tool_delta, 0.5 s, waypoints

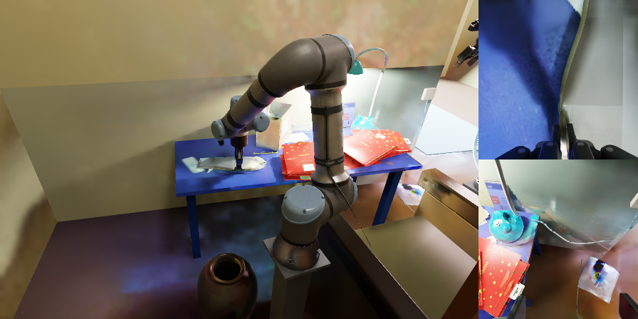R 1003 346 1359, -18 88 44, 93 0 37, 88. L 1 740 1131, 0 100 0, -5 0 100, 9. Camera 771, 0 53 85, 100 0 0

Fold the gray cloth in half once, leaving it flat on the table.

L500500484500500500564
